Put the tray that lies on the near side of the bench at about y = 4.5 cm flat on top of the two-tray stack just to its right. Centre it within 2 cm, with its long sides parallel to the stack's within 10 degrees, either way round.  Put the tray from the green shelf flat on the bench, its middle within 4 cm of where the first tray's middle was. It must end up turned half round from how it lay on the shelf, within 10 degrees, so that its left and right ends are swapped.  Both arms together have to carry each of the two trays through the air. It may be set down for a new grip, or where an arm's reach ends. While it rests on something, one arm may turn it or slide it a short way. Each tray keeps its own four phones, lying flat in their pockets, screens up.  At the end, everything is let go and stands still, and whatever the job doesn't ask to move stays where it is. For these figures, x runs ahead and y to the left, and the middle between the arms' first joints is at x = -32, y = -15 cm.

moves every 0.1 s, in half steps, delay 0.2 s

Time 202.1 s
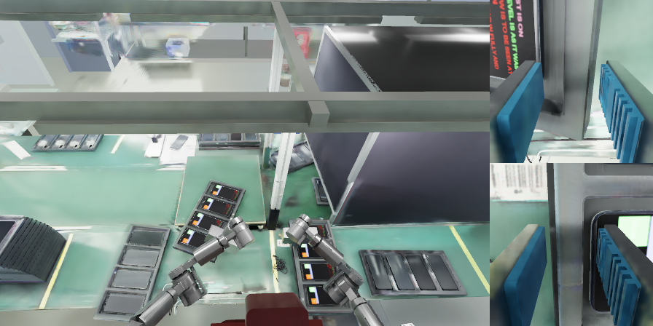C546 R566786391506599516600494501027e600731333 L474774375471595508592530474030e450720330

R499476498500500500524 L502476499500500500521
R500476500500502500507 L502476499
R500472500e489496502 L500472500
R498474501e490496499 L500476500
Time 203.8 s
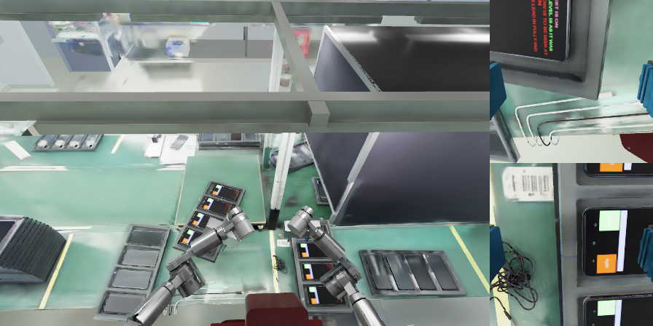C546 R565773391506599516600494500074e598726336 L471763377475597504593525473074e444712333

L392528540486494449500e368516503
L381508552498492442500e359510490
L378484559511490445500e366506478
L380464558522488454500e383500472
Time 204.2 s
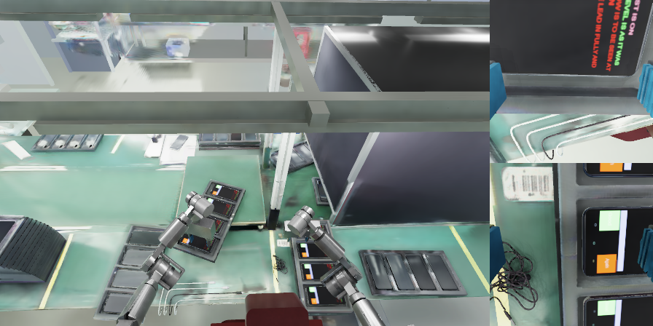C546 R565773391506599516600494500074e598726336 L452770384506600493596492472074e425714334

L401458546524490467500e410498473
L433468530517492482500e446494480
L473488510507498493500e480498492
L497498502
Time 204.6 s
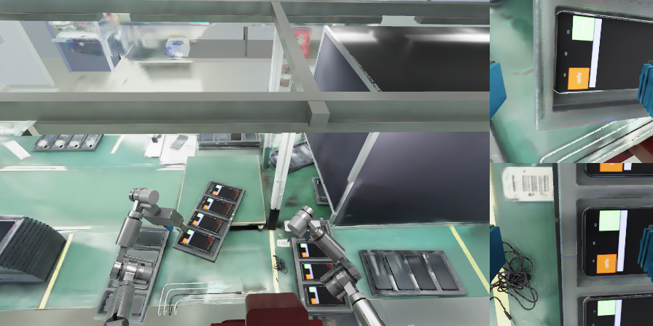C546 R565773391506599516600494500074e598726336 L429763394535593508591467476074e403714329

hold
hold
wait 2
L499508491500500500464
L496516483500502500464
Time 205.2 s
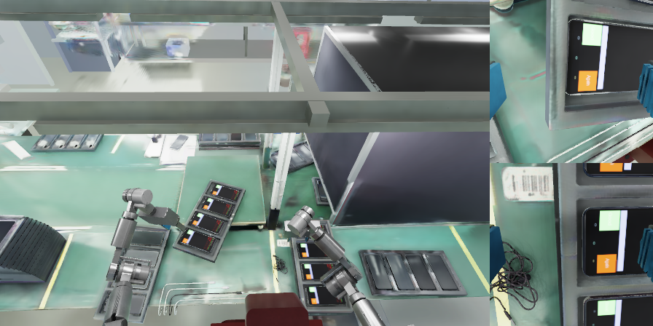C546 R565773391506599516600494500074e598726336 L427762395537592510591466475074e400715328

L495518484498502501487
L497520488500502500500
L500524488500504500500
L499520491
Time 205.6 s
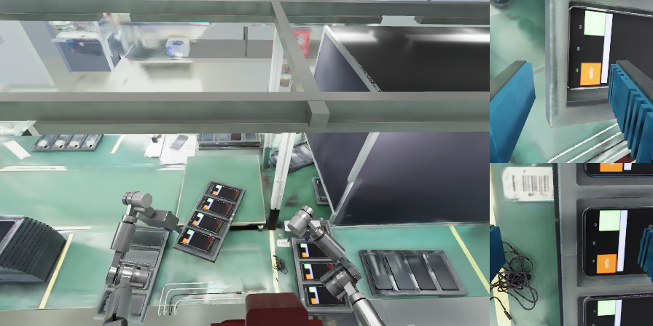C546 R565773391506599516600494500074e598726336 L427766393537592510590466473040e399718326

L500520493499502498500
L501526494
L502522496500502500500
L503522498
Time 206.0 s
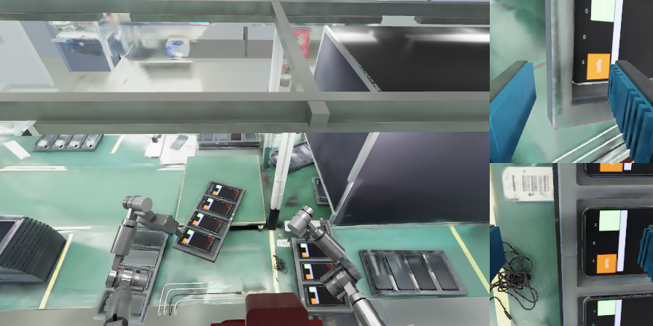C546 R565773391506599516600494500074e598726336 L427770391538592508590466472040e398721325

L504526499
L503520498
L503518498
L504518502
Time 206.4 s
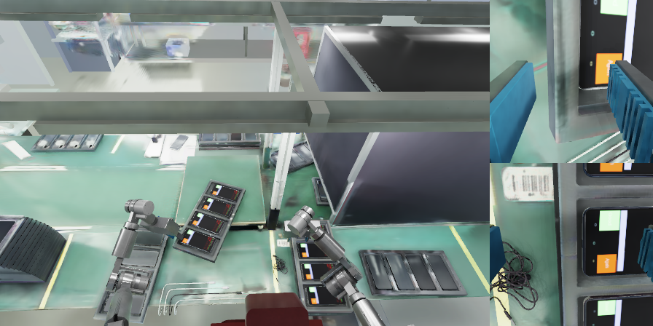C546 R565773391506599516600494500074e598726336 L428775390538592508589465471040e399724324

L503514501500502500490
L502508499500502500490
L500504500500500500467
L500500500500500500469
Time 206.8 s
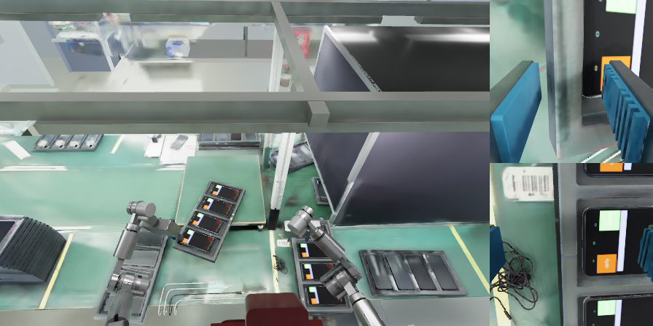C546 R565773391506599516600494500074e598726336 L428777391538592508589465470031e399725323

L500500500500500500484
L500500500500500500484
L501500502500500500484
L509500492500492500490
L517500482500486500490
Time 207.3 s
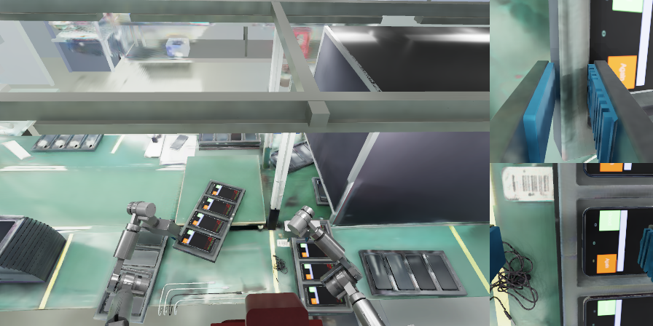C546 R565773391506599516600494500074e598726336 L428778391538592508589466470017e399726323

L517502482500486500490
L518502481498486501490
L518502481498484501490
L518500483499484498490
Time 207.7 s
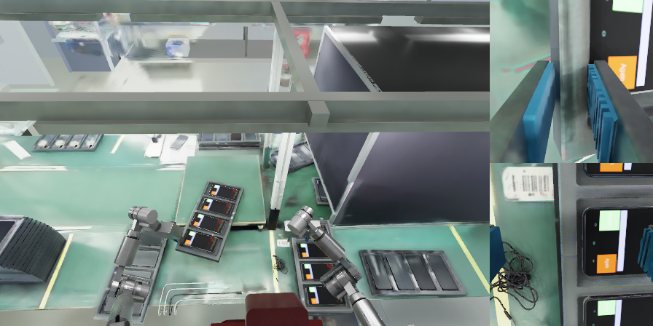C546 R565773391506599516600494500074e598726336 L432778387537592513592467479017e399732320

L521502484499484498490
L522502483500484500490
L521500484500484500490
L519502485498484501490
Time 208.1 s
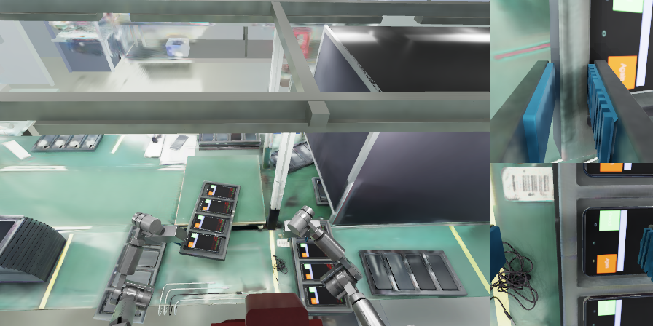C546 R565773391506599516600494500074e598726336 L435778384536592516593466488017e400737317

L522502486497484499490
L521500488499484498490
L523502487500482500490
L524502486500482500490
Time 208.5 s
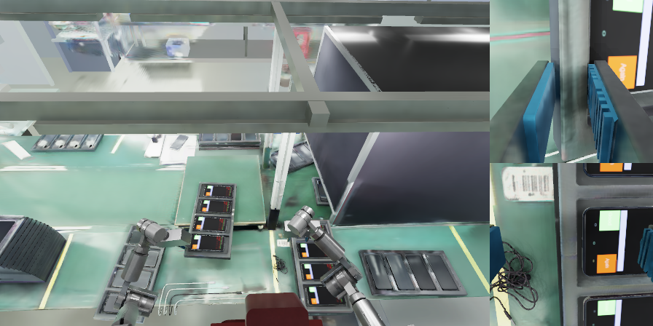C546 R565773391506599516600494500074e598726336 L440778381534592520594466498017e403742314

L521500488499484498490
L522502490497484499490
L525500491498484501490
L522500490500484500490
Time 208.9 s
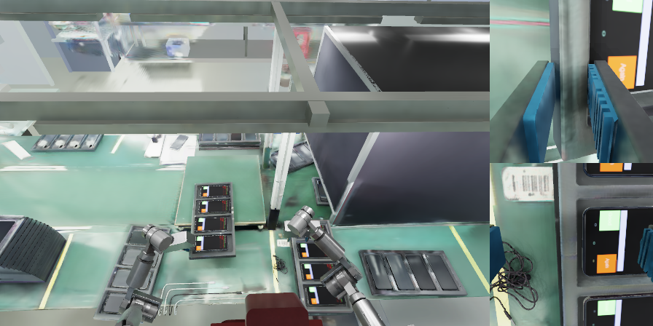C546 R565773391506599516600494500074e598726336 L445778379531592524593466509017e407746312

L523502492500484500490
L526502492500484500490
L523500492499484498490
L524500493499484498490
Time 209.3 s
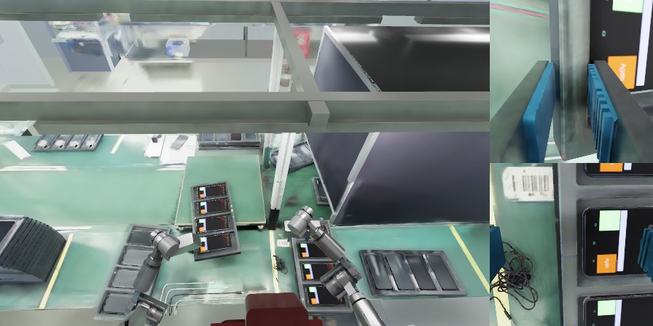C546 R565773391506599516600494500074e598726336 L451778377528592528592466522017e413749311

L527500494500484500490
L526500495500484500490
L524502496500484500490
L526502495500484500490
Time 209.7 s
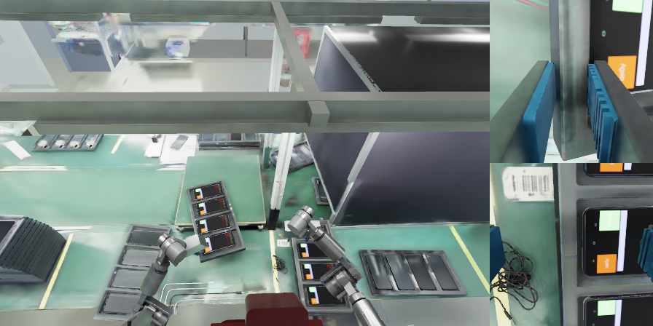C546 R565773391506599516600494500074e598726336 L456778375525592530589466530017e418751310

L526500495499484498490
L525500498497484499490
L528500498498484501490
L526500500500484500490
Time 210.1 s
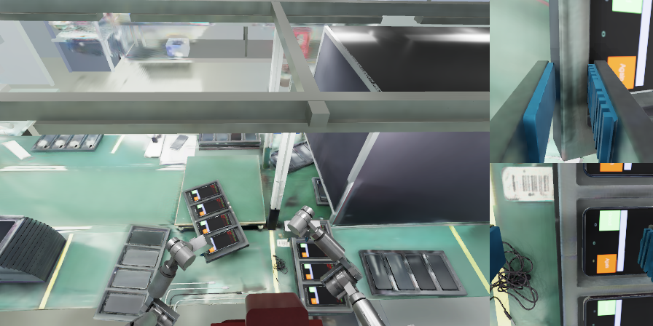C546 R565773391506599516600494500074e598726336 L461778374522592533585465540017e423752310

L526500502502484499490
L527500501500484500490
L524498501500484500490
L526498502500484500490
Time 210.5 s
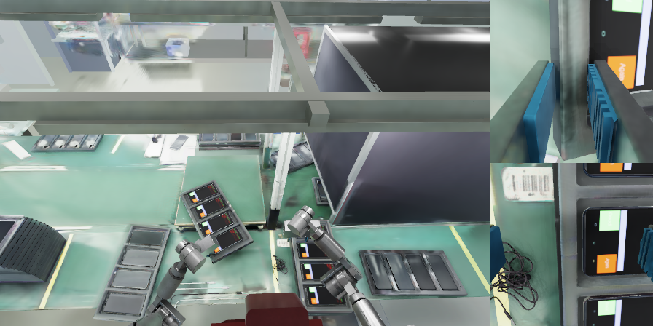C546 R565773391506599516600494500074e598726336 L468777374518592535579466550017e430753310

L527500504499482498490e509492511
L525500505499484498490e503490512
L525500505500484500490
L526498507502482499490
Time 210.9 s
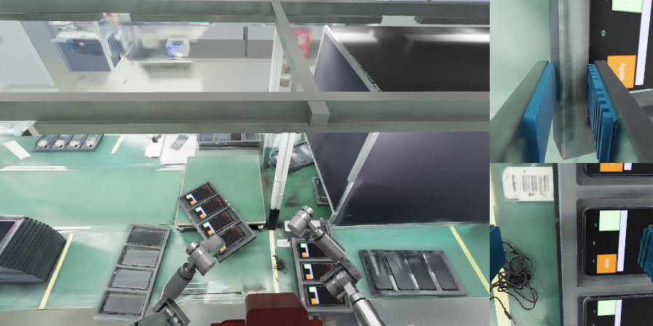C546 R565773391506599516600494500074e598726336 L473777375514592536573466559017e435752311

L525498505502484499490
L525500505500484500490e502484518
L525500510500482500490e498478523
L524498511500484500490
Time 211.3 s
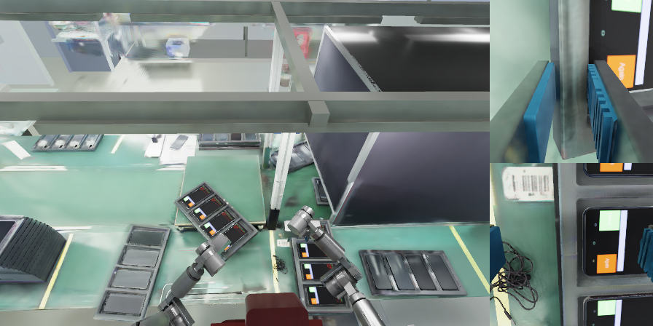C546 R565773391506599516600494500074e598726336 L478777376510592538567465566017e439750312

L523498509499484498490
L525498510501482497490
L524498511502484499490e509480518
L524498511500484500490e505474523
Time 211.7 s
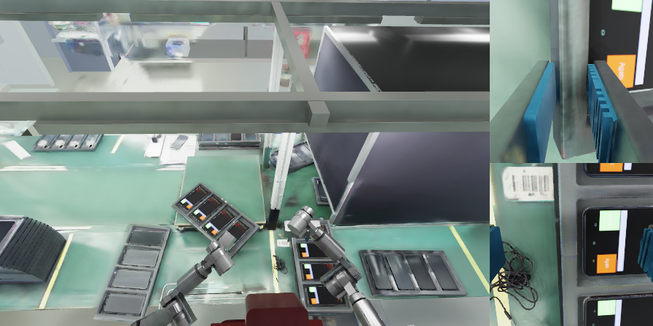C546 R565773391506599516600494500074e598726336 L483778377506592539559466573017e441747315

L523498513500484500490
L522500512500482500490
L522500512500482500490
L522498515501482497490e514472517
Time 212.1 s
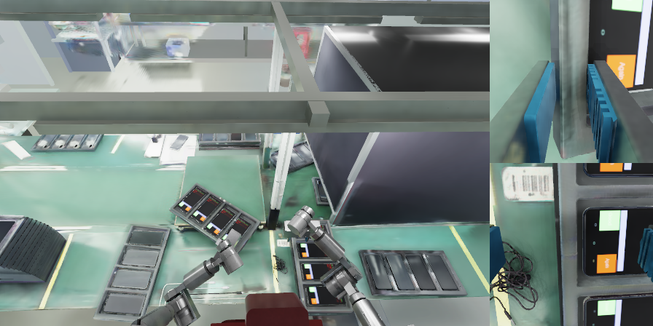C546 R565773391506599516600494500074e598726336 L489778380500592539550466580017e446742318

L522498515501484497490e507470522
L520500516500484500490
L521498517500482500490
L523498516502482499490
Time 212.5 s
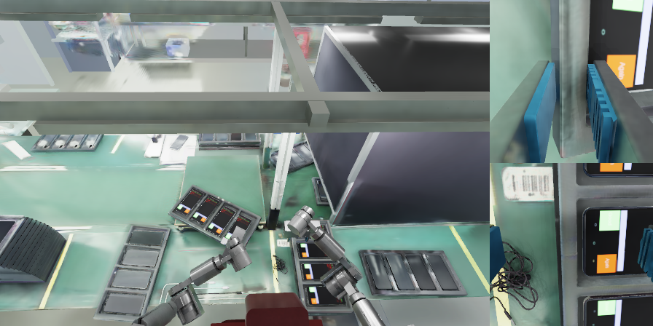C546 R565773391506599516600494500074e598726336 L493778383496592539541466585017e450737321

L512496507502490499514e504476514
L503492501501496497513e488484515
L501484497500500500505
L501474497
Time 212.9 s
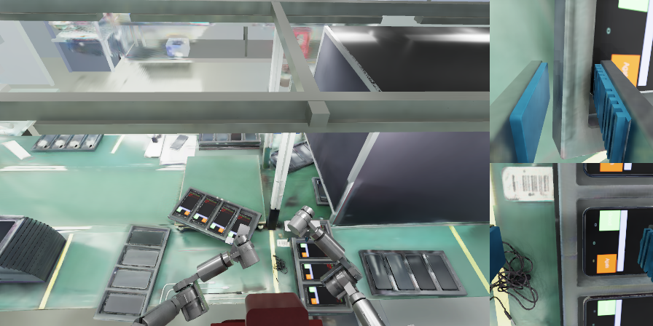C546 R565773391506599516600494500074e598726336 L496778384494592538532466588027e453733322

L501474497
L501476497500500500540
L499474498500500500540e493478514
L499474498500500500520e491476515
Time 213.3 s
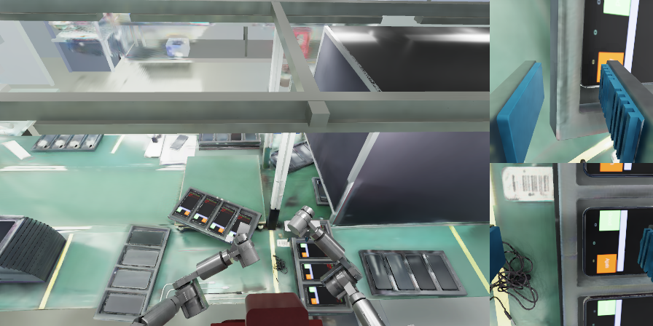C546 R565773391506599516600494500074e598726336 L497772384494592538533465588054e453730324

L500474500
L500472500
L500474500
L499476503
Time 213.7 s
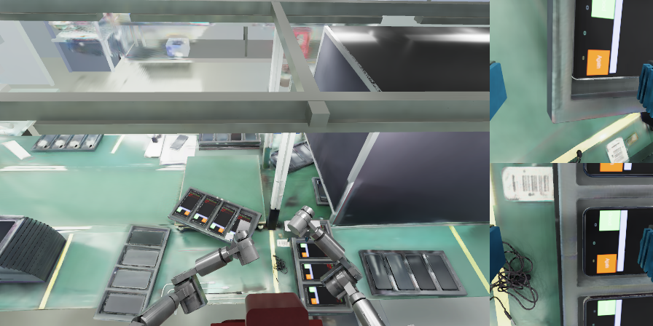C546 R565773391506599516600494500074e598726336 L497767383494592538533466588073e452726326

L499474503e494474513
L500474500e493472514
L498486501
hold
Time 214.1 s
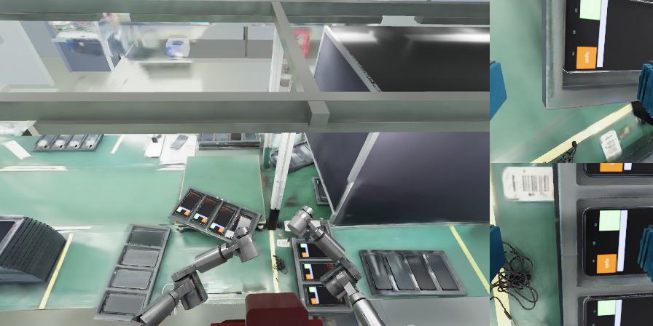C546 R565773391506599516600494500074e598726336 L497761383495592538533466588073e452722328

hold
hold
L488502508e491504501
L454512528498502497500e466518503
L407520552497502492500e432534502
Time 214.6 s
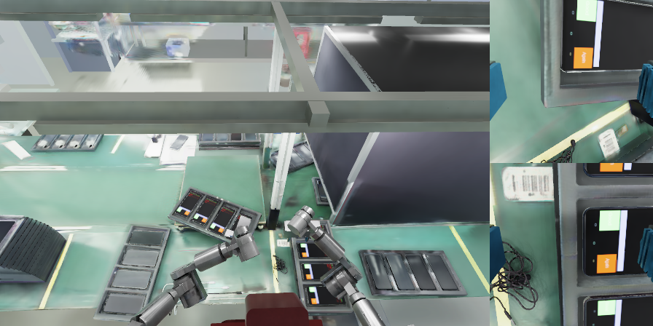C546 R565773391506599516600494500074e598726336 L496761384494592538533466588073e449723329

L360518568502500489500e405544498
L315512579509496492500e385548489
L284498575516494499500e381542480
L271482560520494506500e386534472
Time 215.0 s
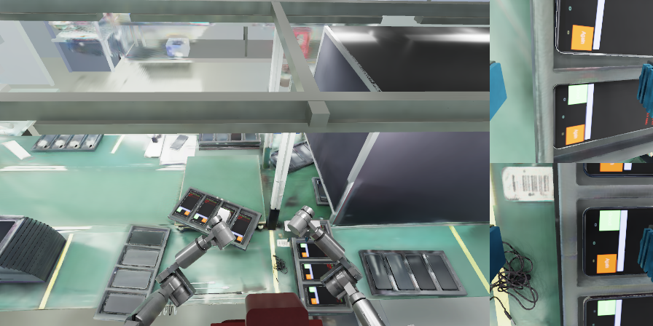C546 R565773391506599516600494500074e598726336 L468764398501592540532462587073e432729328

L279470543521492510500e397524467
L316468523518490512500e421514471
L390476508513494508500e454508480
L458490501e483502492
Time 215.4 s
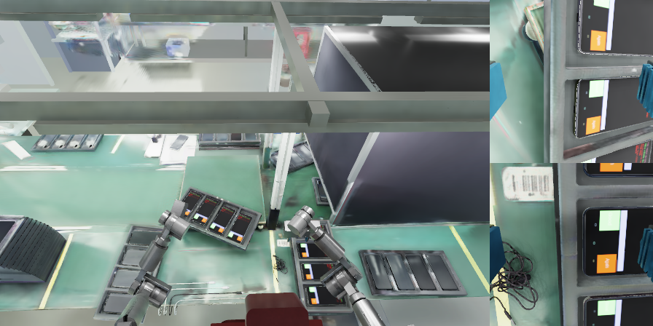C546 R565773391506599516600494500074e598726336 L427759407494585552531452582073e414735323

L491500501
hold
hold
hold
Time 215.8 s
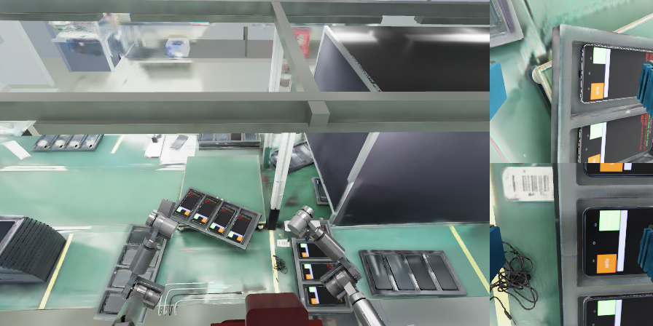C546 R565773391506599516600494500074e598726336 L417757408491583556531449580073e408736321

R493502504504502502500e503504498
R478502517513506508500e505510497
R454500532520512516500e506514494
R434498541524516525500e506516491
R416492543529518533500e509522489
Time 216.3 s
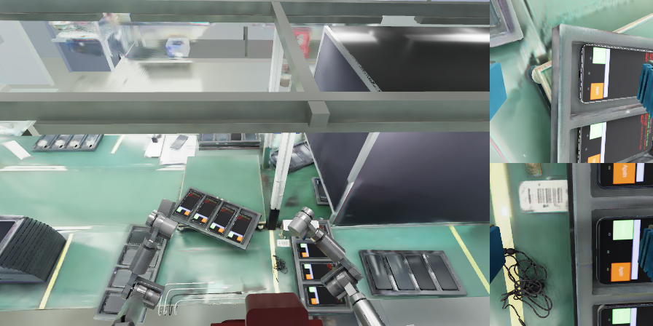C546 R559773395500597524600502495074e598728335 L417757408491583556531449580073e408736321

R404484539528518539500e511524488
R396476528526516543500e510524486
R395468514521512546500e510526486
R398466502515508545500e510522486
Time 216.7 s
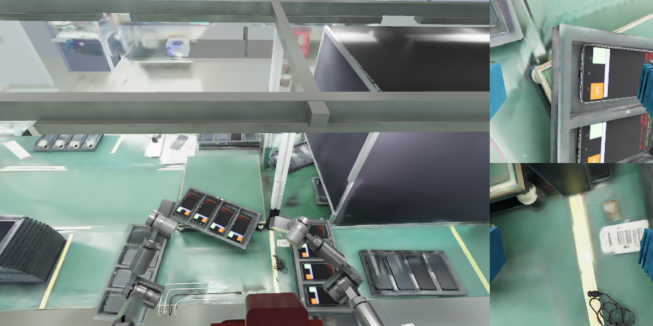C546 R539769404477586546593533484074e600732333 L417757408491583556531449580073e408736321

R414468492511506538500e509518489
R435472488506502532500e508514490
R463484491503500519500e506510494
R489496498e501504497
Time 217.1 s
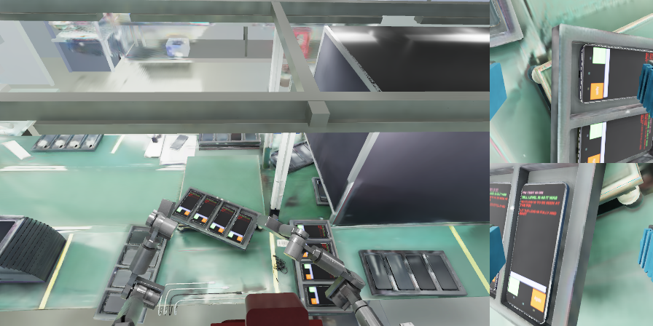C546 R521762403457573554580558484074e601735331 L417757408491583556531449580073e408736321

hold
hold
hold
hold
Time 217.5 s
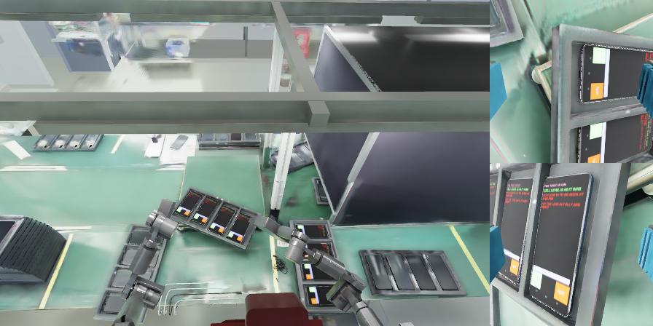C546 R518761402453570554576563485074e602737330 L417757408491583556531449580073e409736321

R502504506501504497464 L509508503494502499465
R502508513501508494464 L517516508491504497465
R502506513501508494486 L514514507493504497487
R503508512501508494500 L515512505493504497500
R503512515503508493500 L516518506491504497500
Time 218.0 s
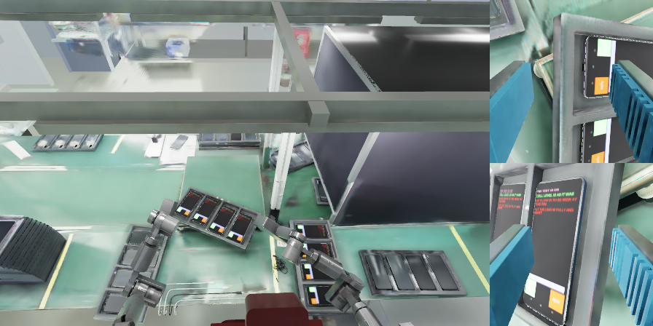C546 R519763404458571556577561481040e600736330 L419760409493585552532453582041e410735322

R500510512503506493500 L514516507493502497500
R500510512501508494500e475500495 L514514507492502496500
R503512515500510493500e472500494 L514518507489504495500
R502512511501508494500 L512514507493504497500
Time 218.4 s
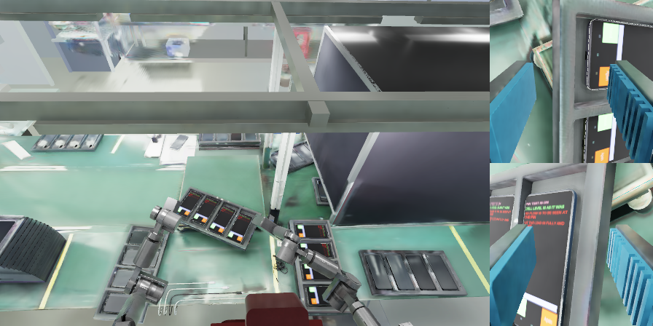C546 R519765407465572560579557478039e596735330 L423764410497589546533457584040e411732324

R502514511503508493500 L511516505493504497500
R500516514502510492500 L513522506489504495500
R499512510501508494500 L511518505491504497500
R499512510503508493500 L509516506491504497500
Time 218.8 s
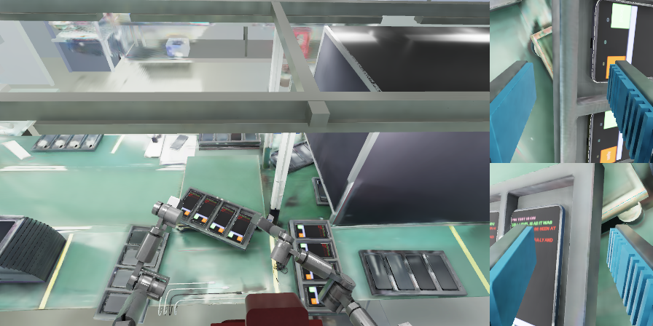C546 R520769409472573562580553473039e592735329 L425767411500591541535461586039e413730326

R500520512502512492500 L509522506489506495500
R499516510503510493500 L506520506491504497500
R498516508 L505516504
R498518508501502497500 L505518504499502498500
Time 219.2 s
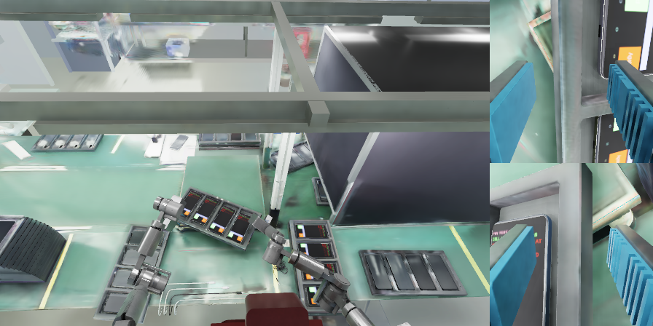C546 R520772412482573566581549467039e586734329 L427773413504594533537468587039e415725329

R498518508 L502520503498502497500
R499510506 L501512502
R498510504 L501512502
R498514504 L501514504
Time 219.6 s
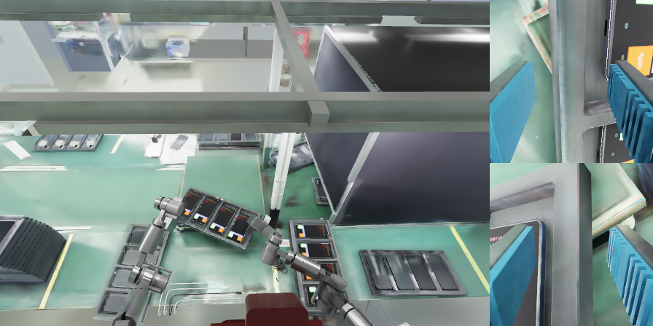C546 R520775414484573566581548467039e584733328 L427776413506595532537468587039e415724329

R499512503 L499510503
R499508503500500500490e504492507 L500506500498500501490
R499506503500500500490e503490508 L500506500498500501490
R500504500500500500467 L500504500500500500467
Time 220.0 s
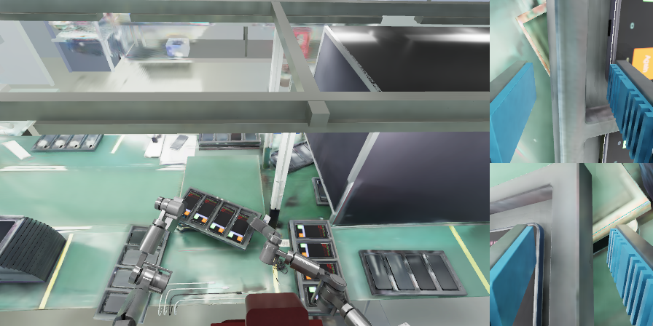C546 R519778414484573566581548467033e584733328 L428779414506595531537469588033e416724329

R500500500500500500469 L501500502500500500469
R500500500500500500477 L500500500500500500483
R500500500500502500477 L500500500500500500483
R503502501500502500477 L500500500500500500483
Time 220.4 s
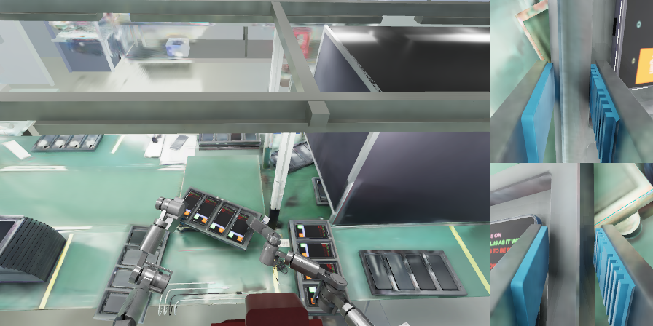C546 R519778414483573566581549467024e584733328 L428779414506595531537469587018e416724329

R500488500 L500486500
R500476500 L500476500
R502482499 L502484499
R500480500 L500480500
